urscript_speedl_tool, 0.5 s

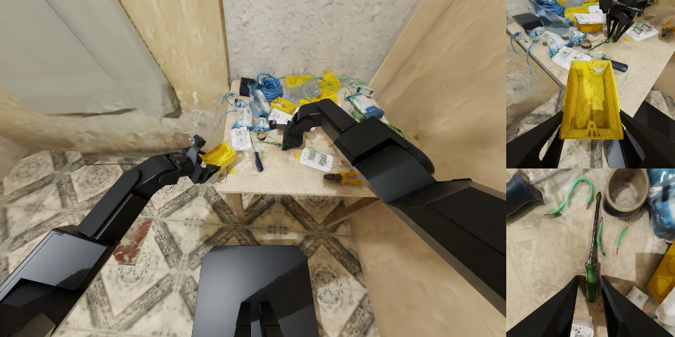R 143 539 431, -25 97 4, 17 0 98, 34. L -137 469 298, 58 61 54, 67 2 -74, 63. Base. Camera 552, 1 86 50, 100 -1 0

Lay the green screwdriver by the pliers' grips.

speedl(in_tool([0.001, 0.005, -0.001, -0.01, 0.00, 0.01]), a=5) # right
rq_move(255) # right
speedl(in_tool([-0.001, 0.000, -0.001, 0.00, 0.00, -0.01]), a=5) # left
rq_move(198) # left
set_base([0.000, 0.000, 0.000])
